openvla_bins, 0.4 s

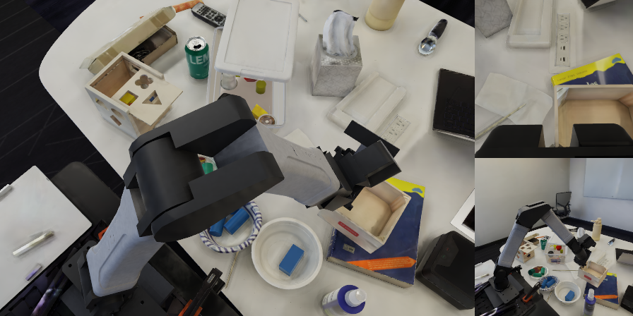R 205 66 737, 39 -9 92, 78 57 -27, 3. Camera 836, 1 -46 -89

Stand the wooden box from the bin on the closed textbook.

155 158 146 133 135 137 0
